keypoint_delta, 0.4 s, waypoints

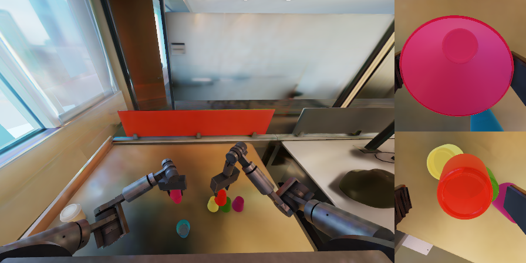R 148 741 419, -5 100 1, 86 4 51, 78. L -140 823 449, 6 100 0, 100 -6 1, 77. Base. Camera 933, 0 58 82, 100 0 0

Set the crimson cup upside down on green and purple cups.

R523462506409434491399513467 L447455486582435501615509501 B500500500
